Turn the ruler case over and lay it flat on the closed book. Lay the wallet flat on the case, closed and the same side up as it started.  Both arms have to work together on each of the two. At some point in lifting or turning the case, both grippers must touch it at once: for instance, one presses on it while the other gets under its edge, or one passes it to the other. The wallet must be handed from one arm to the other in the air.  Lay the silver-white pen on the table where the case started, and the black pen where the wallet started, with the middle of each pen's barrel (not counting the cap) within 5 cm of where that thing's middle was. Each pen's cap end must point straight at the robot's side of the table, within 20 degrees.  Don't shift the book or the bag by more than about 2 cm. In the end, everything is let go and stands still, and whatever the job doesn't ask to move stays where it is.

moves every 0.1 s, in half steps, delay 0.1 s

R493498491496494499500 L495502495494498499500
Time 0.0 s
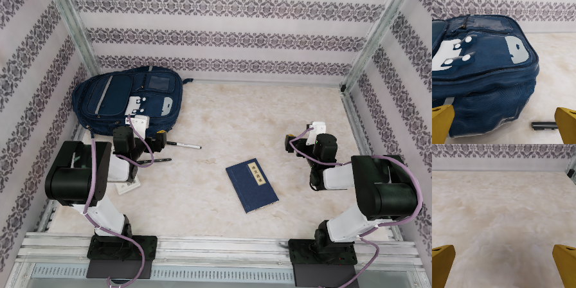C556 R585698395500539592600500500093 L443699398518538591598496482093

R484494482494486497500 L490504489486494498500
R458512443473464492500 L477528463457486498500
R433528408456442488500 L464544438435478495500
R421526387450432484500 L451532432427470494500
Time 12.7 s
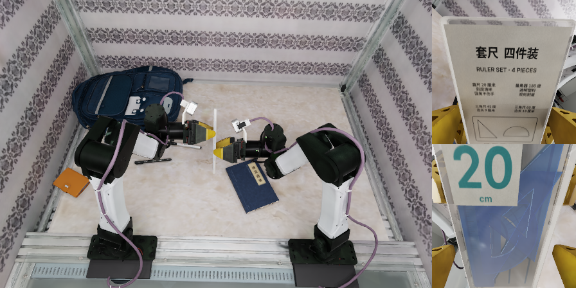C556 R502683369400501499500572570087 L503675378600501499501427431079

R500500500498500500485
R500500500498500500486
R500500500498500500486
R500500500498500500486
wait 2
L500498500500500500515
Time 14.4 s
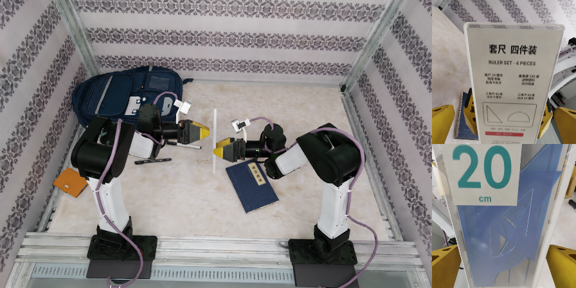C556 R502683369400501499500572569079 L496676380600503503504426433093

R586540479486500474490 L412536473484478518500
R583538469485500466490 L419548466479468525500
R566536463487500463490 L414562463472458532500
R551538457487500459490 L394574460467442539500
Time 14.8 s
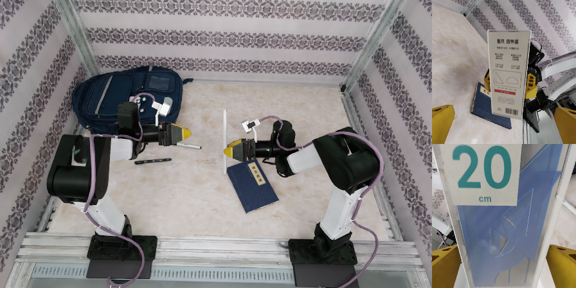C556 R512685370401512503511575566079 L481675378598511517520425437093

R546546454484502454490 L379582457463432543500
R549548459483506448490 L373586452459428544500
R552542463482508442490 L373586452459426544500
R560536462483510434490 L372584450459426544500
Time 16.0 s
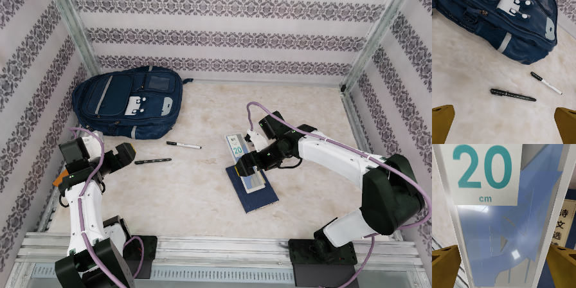C556 R531695356456589508581536547079 L423689363508566575587458527093

R567528459481522418490 L348546449477408539500
R552558467483518434490 L348536451481408541500
R537578475488514451490 L347528454486408544500
R533582477490510467490 L355528457487414542500
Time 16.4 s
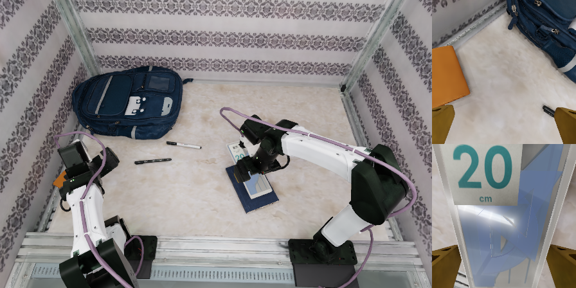C556 R534700353487599505591510541079 L404694357468571562576480562093

R527580478489506479490 L365534455487420538500
R527568476490504487490 L400534463488438528500
R523556479493504491490 L429532469490456519500
R522544481493502491490 L457516479498472512500
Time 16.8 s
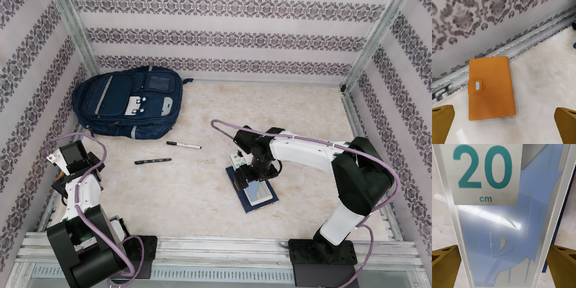C556 R536710352496600502592503539079 L389701352442572539555498583093

R522538481493502491490 L471510482501480510500
R523534479490502489490 L480508485503484506500
R527532474490502489490 L484512484501486504500
R527526474490502489490 L486514484501486504500
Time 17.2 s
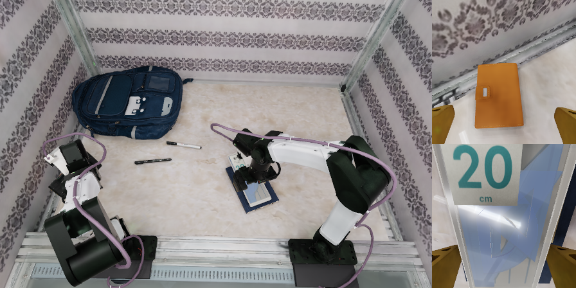C556 R536713352496600503592503538079 L386701352438570536551501586093

R527524474490502489490 L486514484501486504500
R527520474490502489490 L488512485500488502500
R527520474490502489490 L491506491500492502500
R527520474490502489490 L496502497
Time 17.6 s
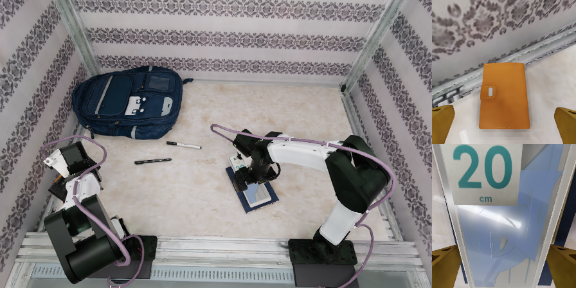C556 R536713352496600503592503538079 L385702350436569533547501588093

R527520474490502489490
R523516477491502491490
R516508484493502493490
R511502489496500497490
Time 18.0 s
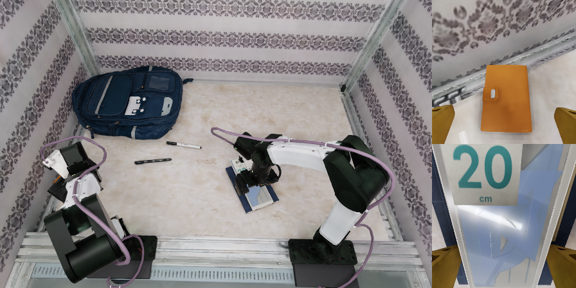C556 R538716350498600501593501538079 L384702350434568532545501589093

R509502491
R507500493
R505500495
R504498497
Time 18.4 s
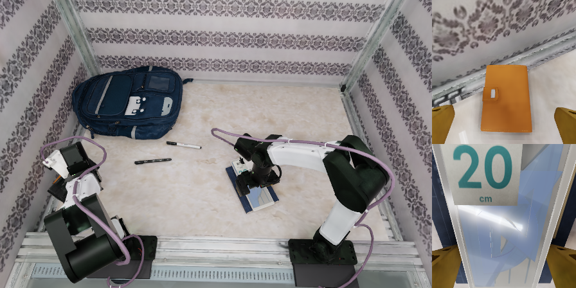C556 R539716349500600499593501537079 L384702350434568532545501589093

hold
hold
hold
hold
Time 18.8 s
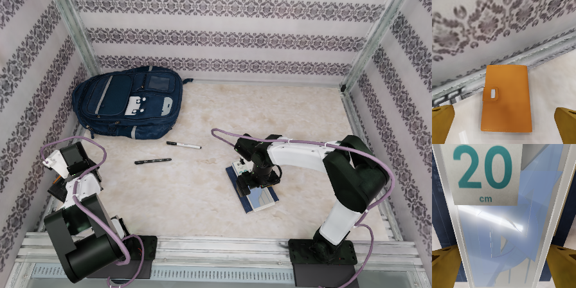C556 R539716349500600499593500537079 L384702350434568532545501589093

R498498502500500500515 L500514502
R498498502500500500515 L501528506
R498498502500500500512 L496538517504502501500
L490536530513502506500
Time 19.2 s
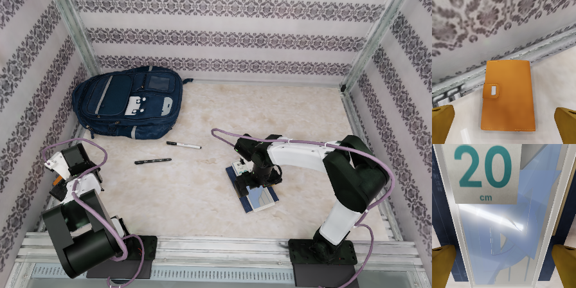C556 R540716349500600498593500537092 L384707349436570530545503589093

R498480502 L488528532515502508500
R496460503 L490520530517502508500
R503428496498500498500 L491510525515500508500
R505402493497500496500 L495510521513500506500
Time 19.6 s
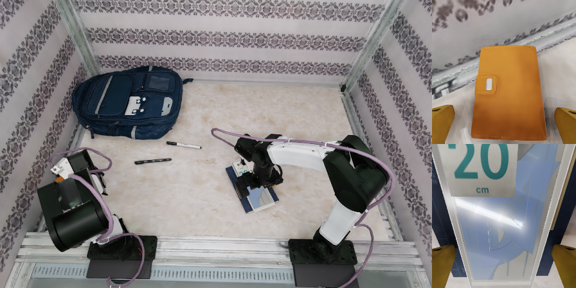C556 R540715348502600496593499537092 L384715350436570530545503589093

R498406502502500502500 L496508517509500505500
R493426509507500505500 L496506513506500503500
R495456507505500505500 L495502509
R497472504504500503500 L497504504504498501500
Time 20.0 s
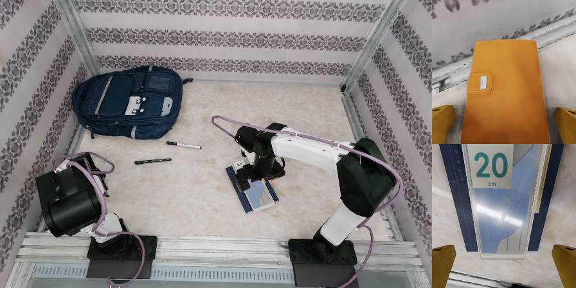C556 R540704348502600496593499537092 L384719350436570532546502589093

R495476505505500505500 L496502503
R491476507507500505500 L496498503
R491478509507500507500
R491478511507500507500
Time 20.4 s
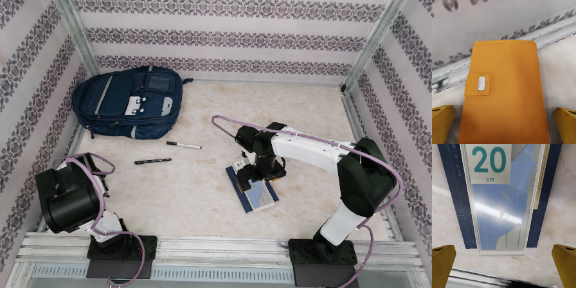C556 R540704348503600495593499537092 L384719351435569532546501589093

R491480509507500507500
R493486507504500503500
R496494503
hold
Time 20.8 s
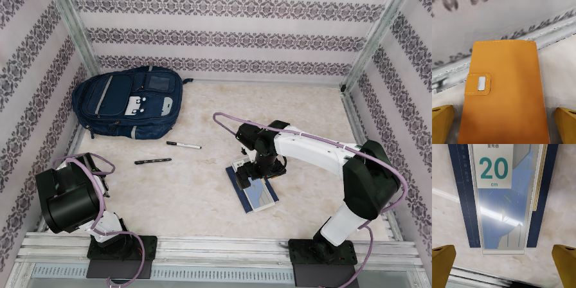C556 R539701349500600498593500537092 L384719351435569532545501589093

hold
hold
L498498502500500502467
L500500502500500502467
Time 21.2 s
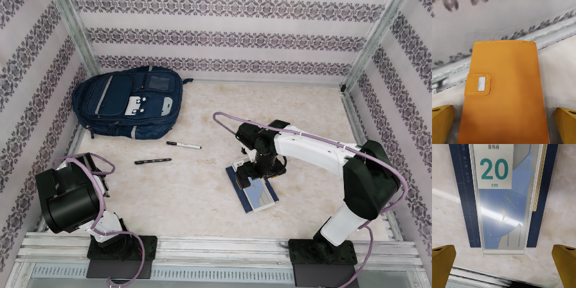C556 R539701349500600499593500537092 L384719351435569532545501589085

L500500500500500500483
L500500500500500500486
L500500500500500500486
L500500500500500500486
R495494507498506500500 L500488498
R488484516498514502500 L500474498
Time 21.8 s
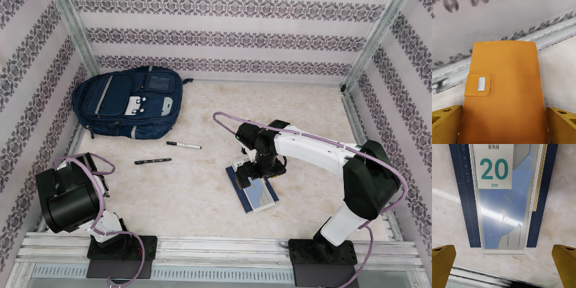C556 R539700349500600499593500537092 L384719351435569532545501589075

R479464521488540500500 L519460477487500494490
R476454517475562497500 L535448459474502487490
R467444529469576498500 L556420464479506491490
R466440533470582500500 L575406472483512494490
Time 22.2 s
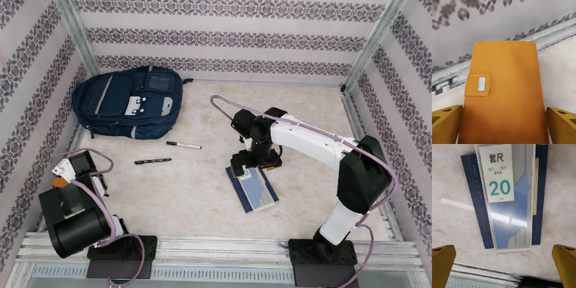C556 R534692355498600498597502522092 L386712349436570531546502589075

R462444535472574502500 L602422478490520497490
R464452533474564503500 L614440479494522501490
R473472526480546503500 L618466480496524501490
R479486521484532504500 L612476481498520500490
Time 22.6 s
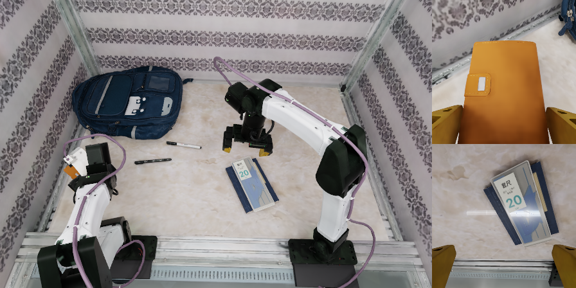C556 R526681365492600495599507490092 L403699351442569543560501580075

R491504505486520502500 L605478484502518502490
R496512499488512500500 L602474491506518501490
R501518494488508500500 L608474494506520501490
R499518496490506499500 L615472497506522499490
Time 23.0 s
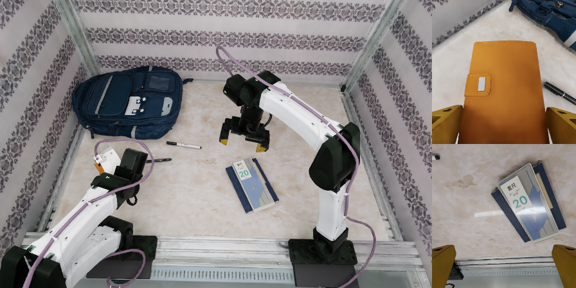C556 R524678367491599494598508482092 L425698352454568556577499564075

R498518498490506499500 L629476499504528501490
R498518498490506499500 L637478498504532501490
R500514500492506499500 L643476499504536501490
R500508500494504501500 L645476501504538503490
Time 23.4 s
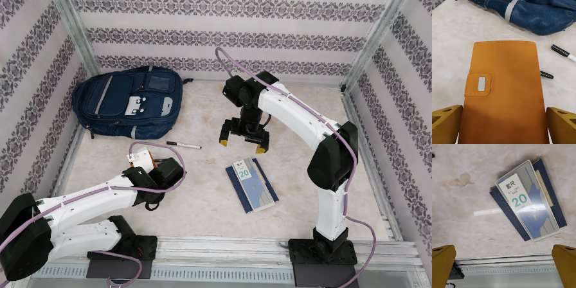C556 R524680367491599491598507480092 L451698352469569565590499544075

L648474503504540503490
L652474506504542503490
L658476507506544501490
L662476507504546501490
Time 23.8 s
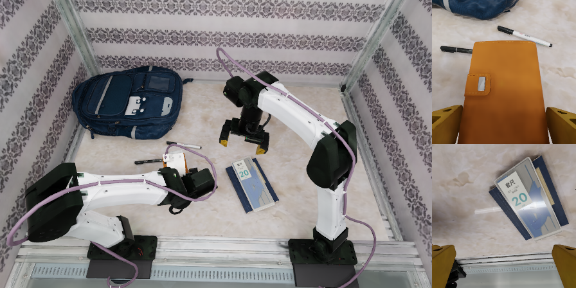C556 R524680367491599489597507478092 L475697352484569570598500522075

L666478504504550503490
L668480502503552506490
L661482499501550506490
L653486496499548504490
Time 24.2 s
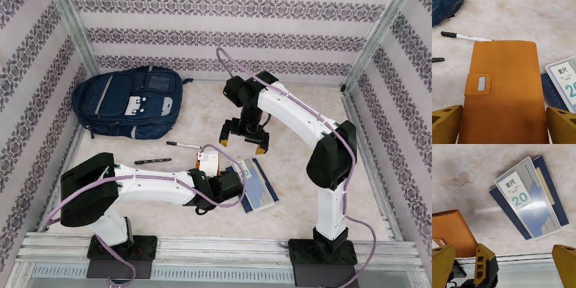C556 R524680367490599489597507478092 L500696353501567574600500499075

L618488494499536504490
L586490495499528504490
L550492493499518504490
L529492494499512504490
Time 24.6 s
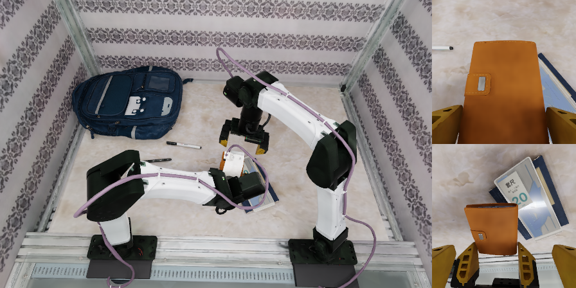C556 R524680367491599489597507478092 L517696353511567573599501484075

L519492493496510503490
L517492494496510503490
L517492494496508503490
L518490496498508502490
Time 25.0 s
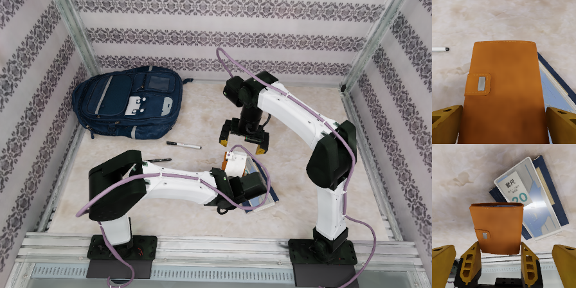C556 R524680367491599489597507478092 L518696353512567573598501482075

L514492496498506502490
L505500495499504504490
L497504496499502504490
L496504497
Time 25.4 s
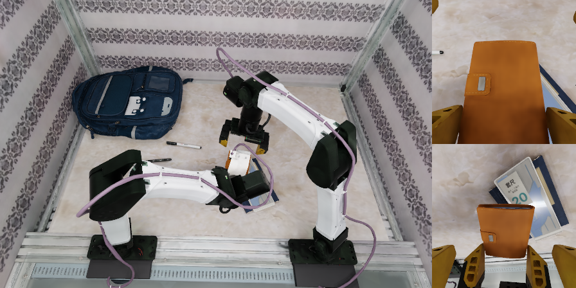C556 R524680367491599489597507478092 L521695353515567572598500480075

L494502499
L496502499
hold
hold
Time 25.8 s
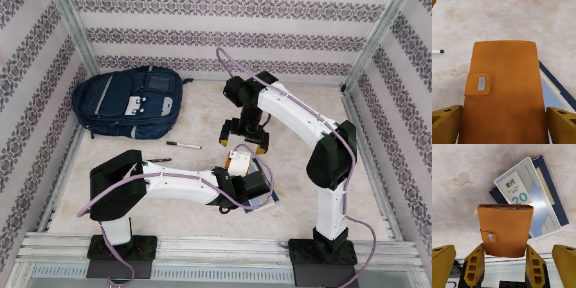C556 R524680367491599489597507478092 L520695352514568572598501479075

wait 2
R494522499499498496500
R488546498499496492500
R483564496497496490500
R483576496497496490500
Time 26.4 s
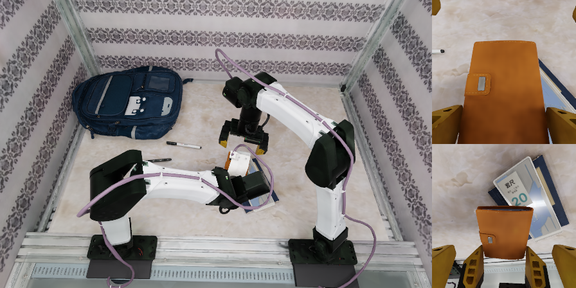C556 R524682367492599488597505478092 L520695352514568572598502479075

R485570494499496492500
R489560493501498494500
R491544495
R494538497501500496500
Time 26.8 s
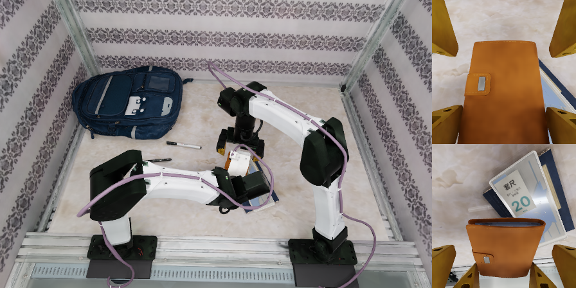C556 R523691366496599484598501480092 L520695352514568572598502479075

R497526496499502496500
R503520494497502496500
R503516494
R503514492
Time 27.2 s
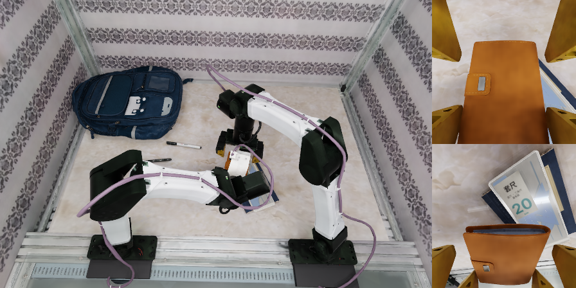C556 R523693366496599484598501479092 L520695352514568572598502479075

R503514492
R503514492
R503514492
R503514492
R501510496
R498506498
hold
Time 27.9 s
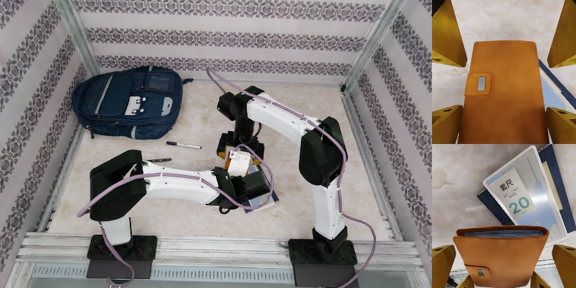C556 R523695365497598482598499479092 L520695352514568572598502479075

hold
hold
hold
hold
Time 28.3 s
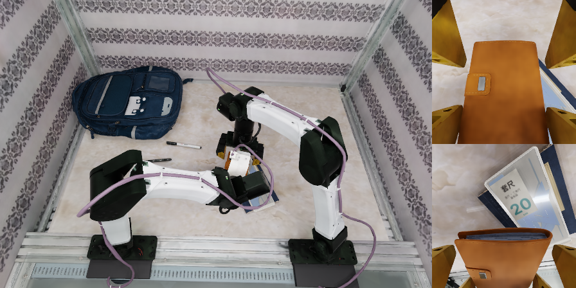C556 R523695365497598483598499478092 L520695352514568572598502479075

hold
hold
hold
R502498500500500500468
R502498500500500500468
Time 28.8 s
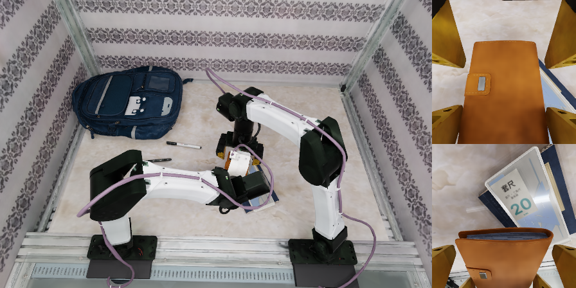C556 R523695365497598483598499479085 L520695352514568572598502479075

R502498500500500500483
R500498500500500500486
R500498500500500500486
R500498500500500500486
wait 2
L500500500500500500519
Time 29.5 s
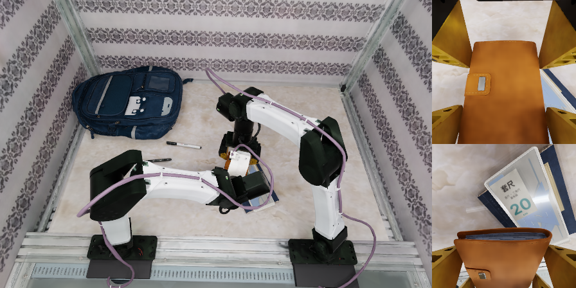C556 R523695365497599483598499479075 L520695352514568572598502479075

L500500500500500500519
L500500500500500500514
hold
hold
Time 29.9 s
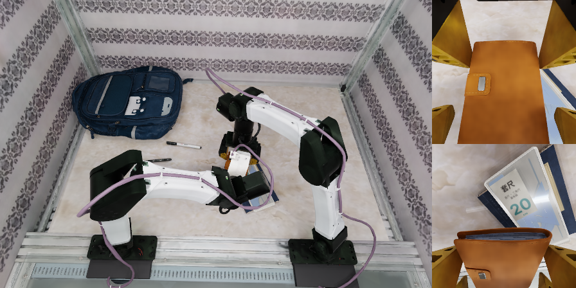C556 R523695365497599483598499479075 L520695352514568572598502479092

hold
L490486487501500504500
L480474474501500506500
R504504518500498500490 L467456448492518517500
R510510533500496500490 L452440428485534526500
R525518537500464502490 L449448468481558527500
R541528535500432502490 L455474510478580529500
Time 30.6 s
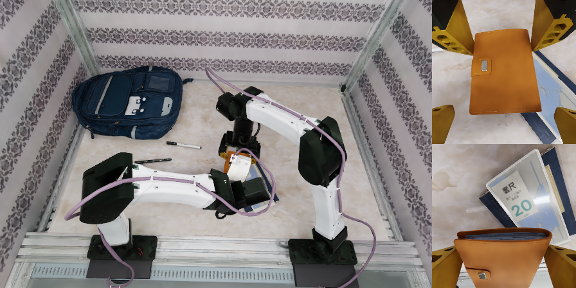C556 R523695366497599483598499481075 L518690345516571569595507470092

R550528510502416502490 L440518548473588538500
R549526486502410502490 L429548560472592544500
R542540468502420502490 L430554554469598542500
R531534476507432507490 L434546547469600538500
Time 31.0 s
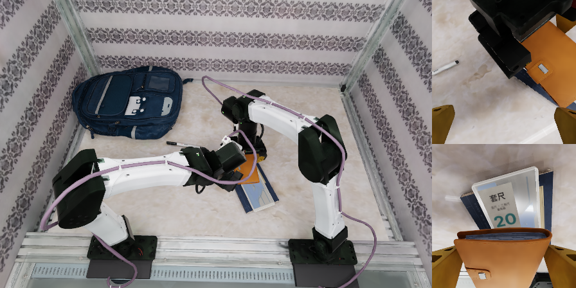C556 R530701365505598480599498515075 L506690357520582553580517443092

R515532492509456509490 L431542545467600537460
R502538502509476509490 L431544545465598537460
R495536507509488507490 L434542547463596537460
R495532505507492505490 L429540544460596536479
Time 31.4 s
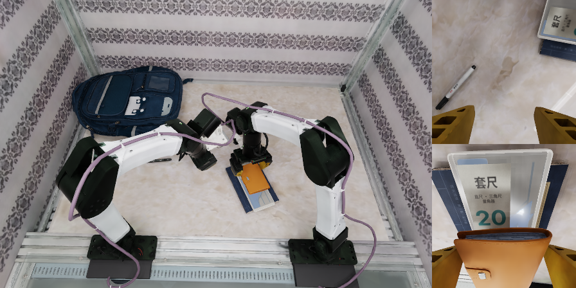C556 R535708361508598481594499533075 L492696372517593534552521417049

R495524507505494505490 L427538542458594536489
R497520504504494503490 L425538542456590534500
R498520500502494502490 L429536540458582530500
R502518498 L432534537457574528500
